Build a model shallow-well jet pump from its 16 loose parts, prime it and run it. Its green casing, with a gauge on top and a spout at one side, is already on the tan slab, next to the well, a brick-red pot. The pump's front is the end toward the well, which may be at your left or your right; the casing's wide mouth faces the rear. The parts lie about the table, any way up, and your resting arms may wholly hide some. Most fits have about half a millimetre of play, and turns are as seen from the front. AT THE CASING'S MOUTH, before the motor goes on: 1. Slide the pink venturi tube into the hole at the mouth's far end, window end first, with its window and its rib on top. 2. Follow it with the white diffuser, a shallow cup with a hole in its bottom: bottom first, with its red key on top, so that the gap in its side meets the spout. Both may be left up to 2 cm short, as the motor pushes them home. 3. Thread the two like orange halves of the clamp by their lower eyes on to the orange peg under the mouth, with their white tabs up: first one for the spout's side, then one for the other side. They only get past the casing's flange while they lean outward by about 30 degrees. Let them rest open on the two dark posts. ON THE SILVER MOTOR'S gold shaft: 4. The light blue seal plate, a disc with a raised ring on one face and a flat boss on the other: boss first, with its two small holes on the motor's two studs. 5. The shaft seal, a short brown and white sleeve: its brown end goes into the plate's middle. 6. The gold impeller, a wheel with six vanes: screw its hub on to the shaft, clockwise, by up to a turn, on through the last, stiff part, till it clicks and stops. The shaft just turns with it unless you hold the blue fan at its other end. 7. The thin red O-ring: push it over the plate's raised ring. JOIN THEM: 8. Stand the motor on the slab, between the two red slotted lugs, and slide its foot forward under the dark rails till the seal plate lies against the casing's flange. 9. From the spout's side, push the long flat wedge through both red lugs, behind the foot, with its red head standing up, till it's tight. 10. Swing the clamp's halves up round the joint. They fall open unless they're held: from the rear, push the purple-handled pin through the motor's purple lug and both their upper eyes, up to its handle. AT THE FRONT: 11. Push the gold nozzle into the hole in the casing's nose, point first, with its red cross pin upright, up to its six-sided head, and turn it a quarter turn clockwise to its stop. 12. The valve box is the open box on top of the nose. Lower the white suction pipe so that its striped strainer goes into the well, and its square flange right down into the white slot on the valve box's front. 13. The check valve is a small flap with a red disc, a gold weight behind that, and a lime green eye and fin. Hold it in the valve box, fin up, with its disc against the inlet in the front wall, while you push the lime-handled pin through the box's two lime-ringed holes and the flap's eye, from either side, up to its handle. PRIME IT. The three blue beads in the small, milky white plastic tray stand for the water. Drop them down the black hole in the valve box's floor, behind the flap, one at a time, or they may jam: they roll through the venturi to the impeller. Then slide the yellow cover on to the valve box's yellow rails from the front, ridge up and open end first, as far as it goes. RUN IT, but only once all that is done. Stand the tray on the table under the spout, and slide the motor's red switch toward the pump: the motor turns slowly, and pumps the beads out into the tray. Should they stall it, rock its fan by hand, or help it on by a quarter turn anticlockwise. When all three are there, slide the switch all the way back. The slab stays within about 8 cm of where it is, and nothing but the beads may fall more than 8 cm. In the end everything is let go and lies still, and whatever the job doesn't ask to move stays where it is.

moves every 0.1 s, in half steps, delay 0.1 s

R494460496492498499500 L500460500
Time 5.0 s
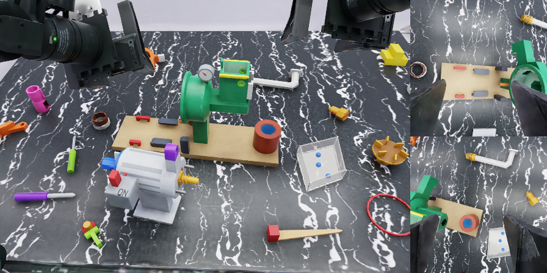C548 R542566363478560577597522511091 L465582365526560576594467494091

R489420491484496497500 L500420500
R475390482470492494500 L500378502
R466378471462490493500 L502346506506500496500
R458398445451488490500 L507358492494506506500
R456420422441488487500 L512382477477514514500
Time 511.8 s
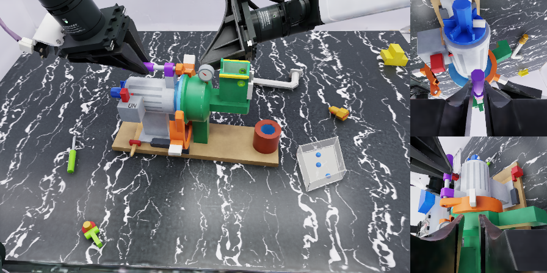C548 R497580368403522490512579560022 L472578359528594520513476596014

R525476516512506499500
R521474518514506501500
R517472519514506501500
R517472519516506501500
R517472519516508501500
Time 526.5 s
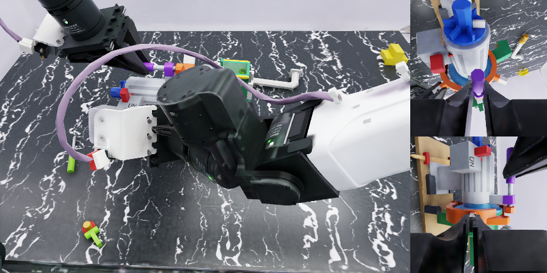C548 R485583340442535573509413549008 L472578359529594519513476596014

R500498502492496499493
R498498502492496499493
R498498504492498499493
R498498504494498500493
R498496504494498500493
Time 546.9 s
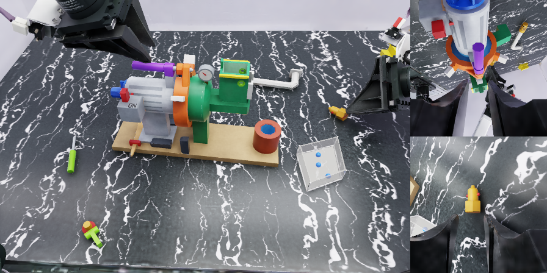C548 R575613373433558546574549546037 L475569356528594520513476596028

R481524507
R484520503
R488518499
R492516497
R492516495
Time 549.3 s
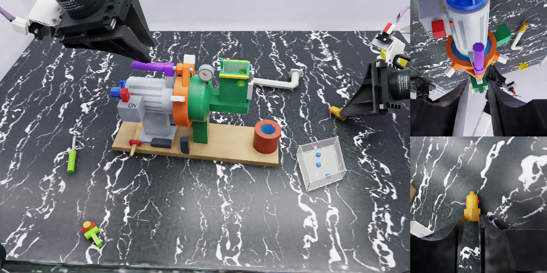C548 R573616374433558546574549546021 L475569356528594519513476596028

R502450502
R503452508506500498490
R505452514510500497490
R507452517512500497490
R507452517512500497490
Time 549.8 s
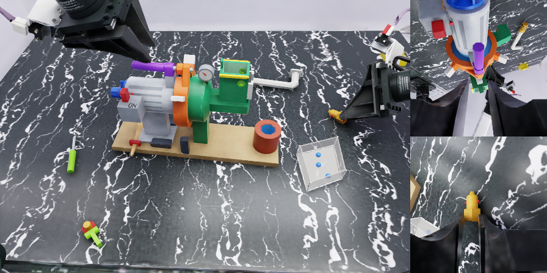C548 R572616372432559543573553543021 L475569356528594519513476596028

R507452517512500497490
R507456517512500497490
R507468515510500497490
R502488506
R500504500
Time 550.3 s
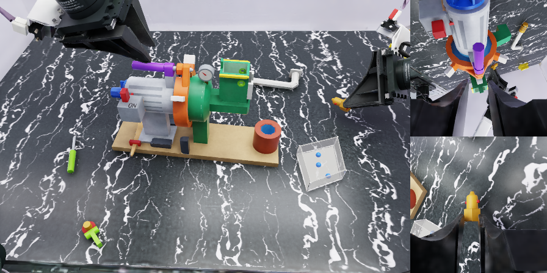C548 R573609374433557547574548547021 L475569356528594519513476596028

R498510496
R500508498
R500508498
R498508498
R498508498
R498508498
R500508498
R500508498
R500508498
R494490494512492495490
R489472489525486488490
R479462482538480481490
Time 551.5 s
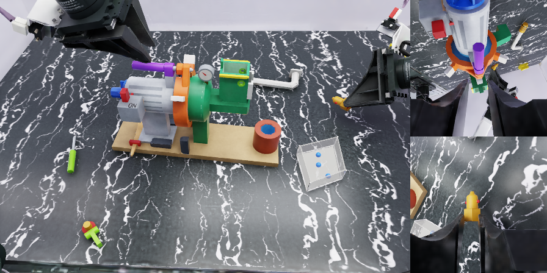C548 R573609374433557547574547548021 L475569356528594519513476596028

R472450476548478478490
R466442477556476476490
R463444481558476475490
R463454481558476475490
R462460479558476475490
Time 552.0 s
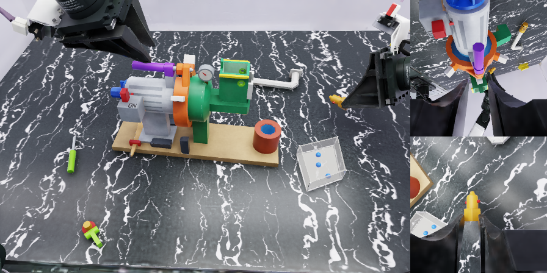C548 R567603368433553552570523568021 L475569356528594519513476596028

R462464479558476475490
R462464479558478473490
R461464481558478473490
R459466481558480473490
R461468481560480473490
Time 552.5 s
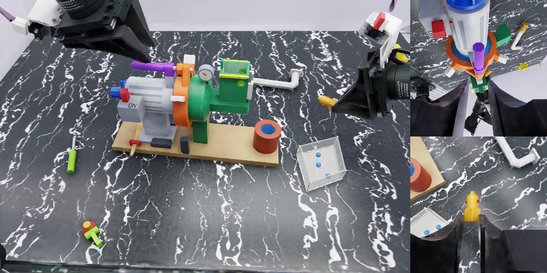C548 R558598361430546555559493580021 L475569356528594519513476596028

R461470481560482475490
R461472483560482475490
R461470485560482475490
R459470485560482475490
R459468485560484475490
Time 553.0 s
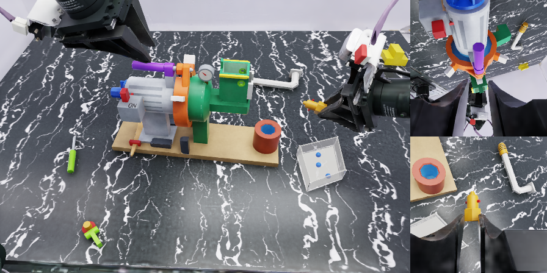C548 R550596356428539557545465582021 L475569356528594519513476596028

R457470483560484475490
R457470485560486475490
R457472487560486477490
R457472489560486477490
R456474495560488479490
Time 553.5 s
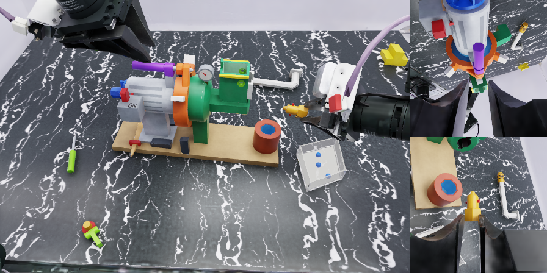C548 R539594349423531555524434571021 L475569356528594519513476596028

R460472499556490480490
R470472504549494484490
R477476510539500489490
R485484513529504494490
R487492511518506495490
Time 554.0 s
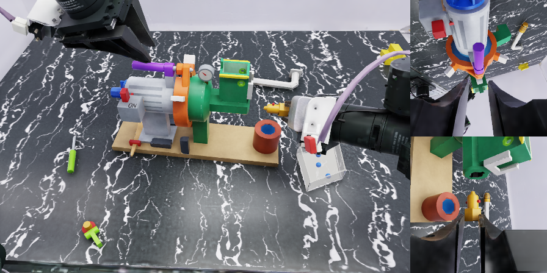C548 R531591348420526554511417555021 L475569356528594519513476596028

R489492509514506497490
R489490509514506499490
R487490509512506501490
R487490511512506501490
R493488509512506501490
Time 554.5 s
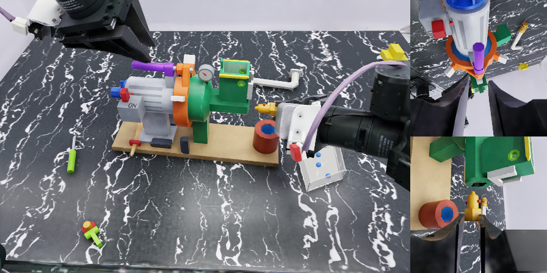C548 R527592348420526554508415553021 L475569356528594519513476596028

R499484510512506501490
R503484510510506503490
R503484508510506503490
R503486508508506503490
R503486508508506503490
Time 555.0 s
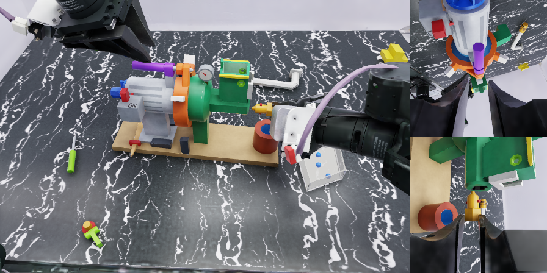C548 R527591349421525555508414551021 L475569356528594519513476596028

R502490506506504502490
R502494502
hold
R502504498
R502506496
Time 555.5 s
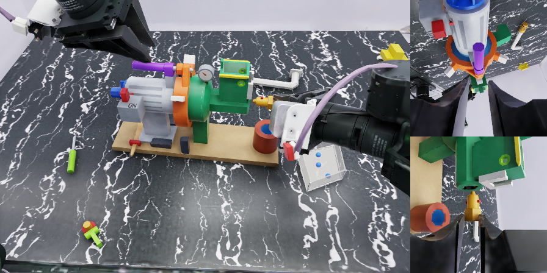C548 R527589350421522558510412547021 L475569356528594519513476596028

R500506496
R500504498
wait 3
R496502500
R494502500
R492504499
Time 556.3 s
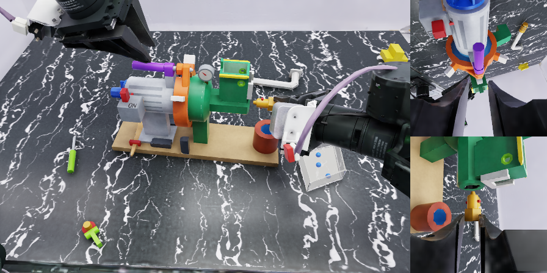C548 R527590350421522557510413548021 L475569356528594519513476596028

R490504501
R492502503
R492498505
R491494507
R491492507
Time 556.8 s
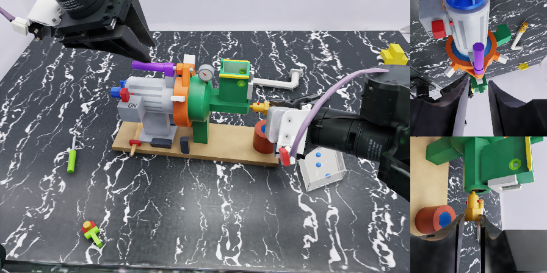C548 R525592349421524557509413549021 L475569356528594519513476596028

R489490507
R487490507
R485490507
R483490507
R484490505
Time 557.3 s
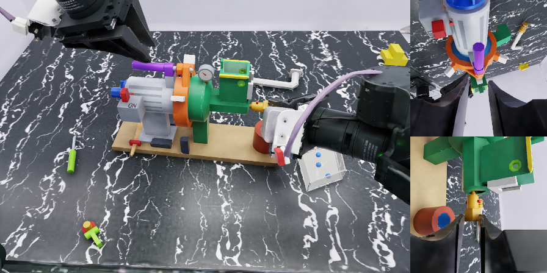C548 R525592350422523558509413548021 L475569356528594519513476596028

R486490505
R488492505
R490492505
R490492505
R490492505
R490492505
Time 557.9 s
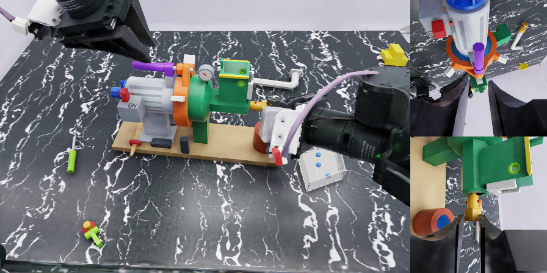C548 R524591350422523558510413547021 L475569356528594519513476596028

R492494503
R492494503
R492494503
R492492503
R492492503
R492494503
R492492503
R492492503
R492492503
R492494503
R496492506
R500492506
R500492506500498498490
R502492504
R504492504
R506492504502500498490
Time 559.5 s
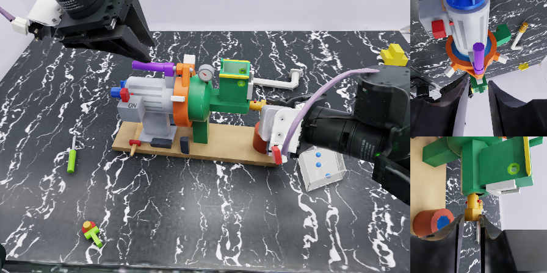C548 R524591350422523558510413548021 L475569356528594519513476596028

R506492502
R506492502
R506492502
R506492500
R504492500
R506492500
R504492502
R504492502
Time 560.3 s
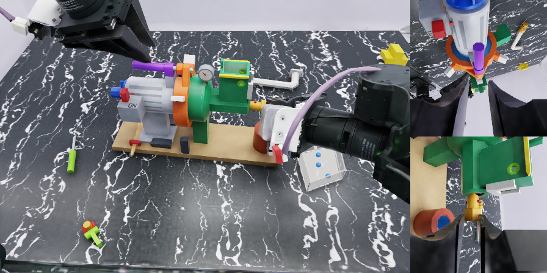C548 R524591350422524557509413549021 L475569356528594519513476596028

R502494502
R502494504
R502494504
R502494504
R502494504
